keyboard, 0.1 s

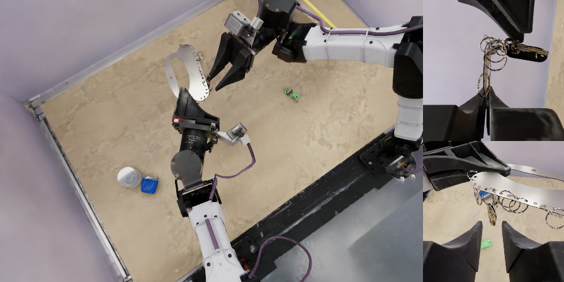R 8 582 297, -74 1 -67, -67 2 74, 27. L -57 554 252, 14 -4 99, 4 100 4, 2. Camera 809, 0 97 24, 100 0 0

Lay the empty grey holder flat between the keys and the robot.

L> x2
